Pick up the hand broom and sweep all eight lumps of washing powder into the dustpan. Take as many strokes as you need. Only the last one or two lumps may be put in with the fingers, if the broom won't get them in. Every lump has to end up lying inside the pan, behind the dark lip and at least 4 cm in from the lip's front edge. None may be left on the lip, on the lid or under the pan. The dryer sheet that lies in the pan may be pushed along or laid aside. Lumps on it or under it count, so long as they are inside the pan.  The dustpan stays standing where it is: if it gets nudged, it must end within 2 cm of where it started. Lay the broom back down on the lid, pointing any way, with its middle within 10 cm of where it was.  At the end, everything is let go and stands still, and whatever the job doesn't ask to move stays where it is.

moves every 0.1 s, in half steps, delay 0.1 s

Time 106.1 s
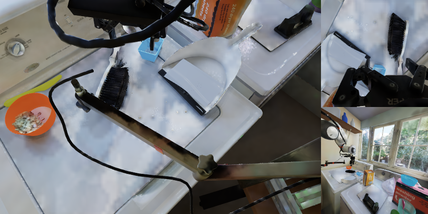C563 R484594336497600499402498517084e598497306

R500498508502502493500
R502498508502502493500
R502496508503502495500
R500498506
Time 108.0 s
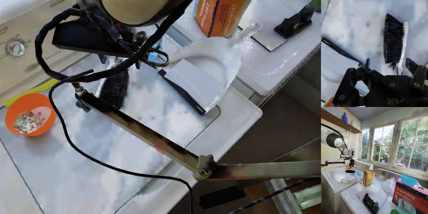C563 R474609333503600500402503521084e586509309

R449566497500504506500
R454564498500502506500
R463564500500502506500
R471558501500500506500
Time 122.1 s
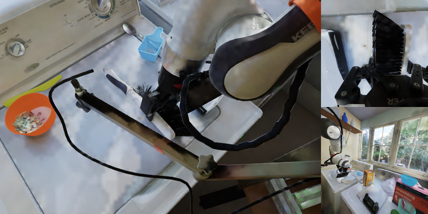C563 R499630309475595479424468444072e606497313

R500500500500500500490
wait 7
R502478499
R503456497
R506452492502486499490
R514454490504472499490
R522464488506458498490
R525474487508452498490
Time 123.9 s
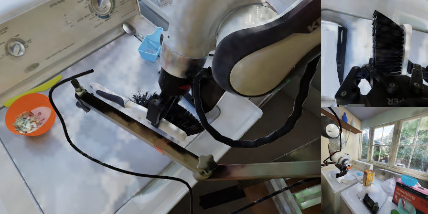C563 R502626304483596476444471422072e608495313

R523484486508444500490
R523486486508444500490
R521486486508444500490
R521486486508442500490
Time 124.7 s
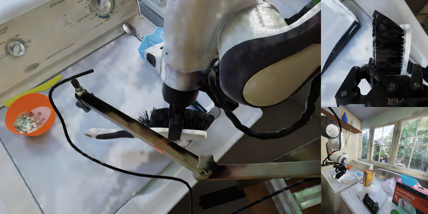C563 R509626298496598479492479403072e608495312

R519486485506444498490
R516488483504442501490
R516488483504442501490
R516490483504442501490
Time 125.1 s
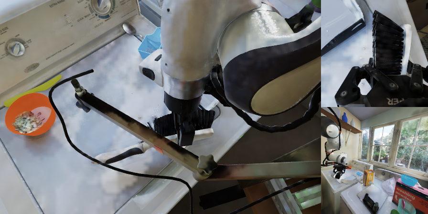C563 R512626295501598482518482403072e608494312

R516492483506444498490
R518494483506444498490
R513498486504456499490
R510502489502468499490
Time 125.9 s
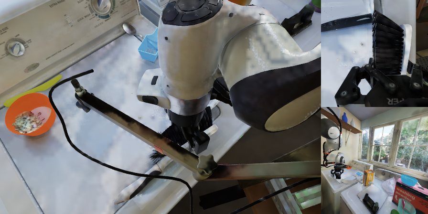C563 R515628292507599488550486415072e607495312

R502504499498488501490
R500498500498490501490
R498496501498492501490
R496494501501494502490
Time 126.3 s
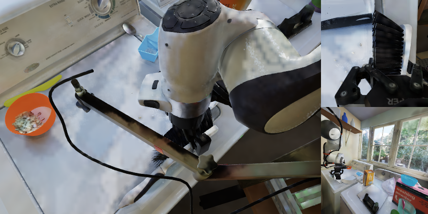C563 R516630291508599488553486416072e606496313

R496494501501494502490
R496494501
R496494501
R496494501
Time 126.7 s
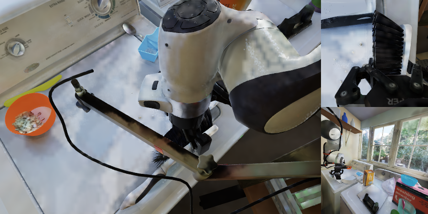C563 R516630291508599488555486418072e606496313

R496494501
R498494501
R500496500
R500496500
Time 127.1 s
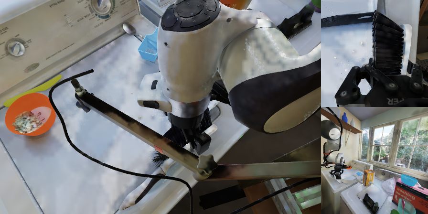C563 R515630292508599488555486418072e606496313

hold
hold
hold
hold
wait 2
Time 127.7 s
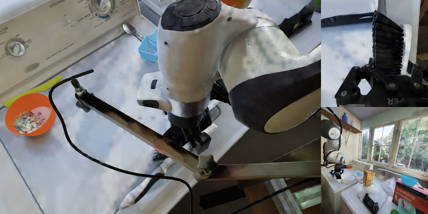C563 R515629292508599489555487418072e606496312

R503500497
R503504497
R503508497
R503512497
R503516497
R504520499
R502524499
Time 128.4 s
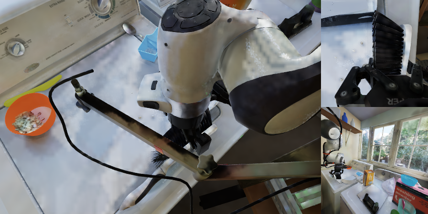C563 R516629291508599489556486418072e606496312

R502524499
R499526498
R499526498
R498528499
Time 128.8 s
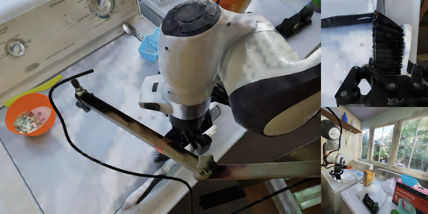C563 R516631292509599489555486418072e605496312

R498526499
R497522497
R495520497
R495520497
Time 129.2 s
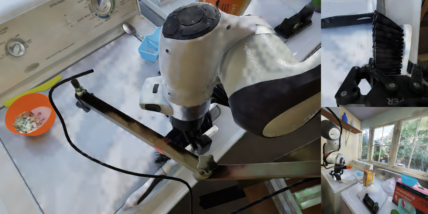C563 R516632291509599489555486418072e605496312

R496520499
R496518499
R498516499
R500500500
R500500500500500500490
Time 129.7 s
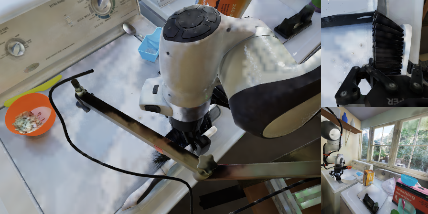C563 R516633292508599490555487418072e605496312

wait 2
R493498512
R486498525
R476498535498500499490
R470500543
R466504544
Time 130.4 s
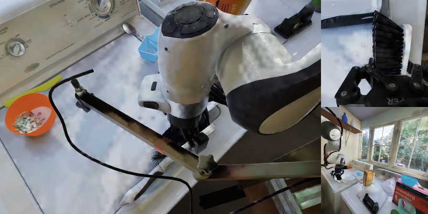C563 R514632294507599490554488417072e604497313

R466506544497496497490
R468510542497494497490
R470514541498494494490
R470512541498494494490
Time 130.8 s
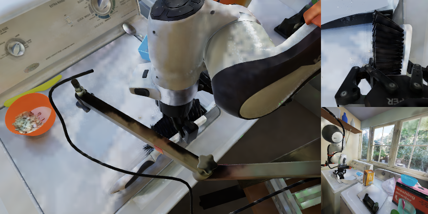C563 R509632300505599489554488417072e603500316

R472510541498494494490
R472512541498494494490
R472514543496494493490
R472518541496500493490
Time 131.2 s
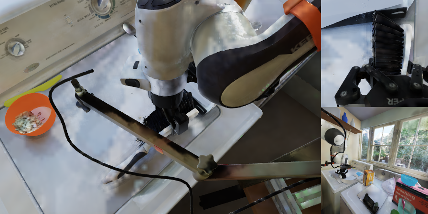C563 R504632305505599489554488417072e601503318

R471520537496506493490
R473524530497520495490
R477524523497534495490
R480522518496546493490
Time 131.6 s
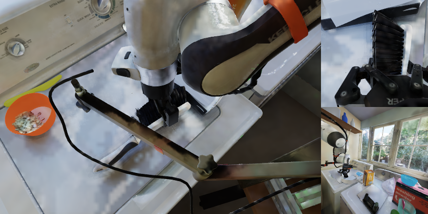C563 R499632311504599489549489414072e598505319

R481520515494552493490
R480518520495554495490
R479516520495554495490
R480514520493556498490
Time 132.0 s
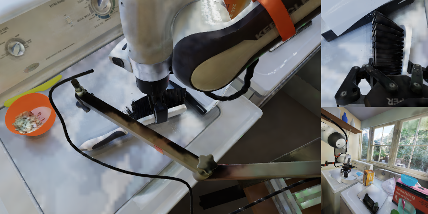C563 R496632313503599489527489404072e597506319

R480508520493556498490
R482510519493556498490
R485510521495556497490
R487508522495556497490
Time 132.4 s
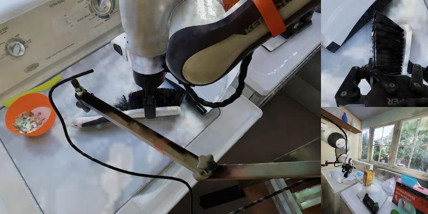C563 R493632317499599488499488401072e596507318

R490506523495556495490
R495506526495556495490
R497504528497556495490
R499502527497554497490
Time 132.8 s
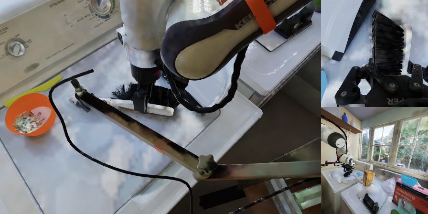C563 R490632321496599487472487405072e595507318

R503502528497554497490
R507500527497556497490
R510500528497556495490
R513502525497552495490
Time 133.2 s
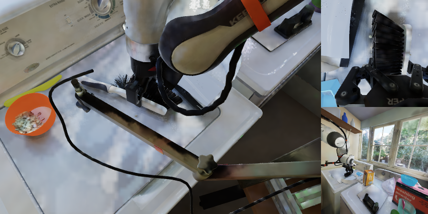C563 R489633325493599488447486416072e594507317

R514506521497546495490
R515508517497540497490
R516512514497538497490
R518510514497538497490
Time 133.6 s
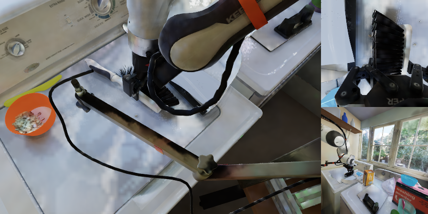C563 R488633329490599490430486430072e594506316

R522510513495538495490
R522508506495528495490
R523508500497518495490
R522508496497510497490
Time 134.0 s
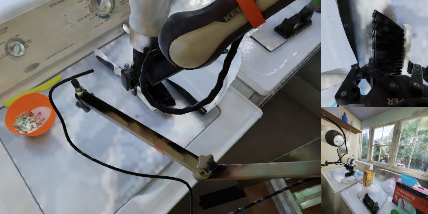C563 R488633332489599491420486442072e594506315

R523508492497506497490
R521508492497504497490
R500500500500500500490
hold
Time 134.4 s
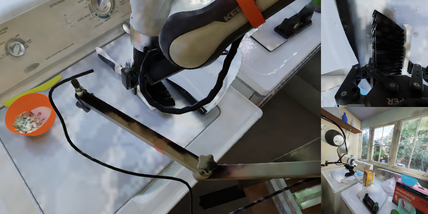C563 R488633333489599491418486444072e593506315

hold
hold
hold
hold
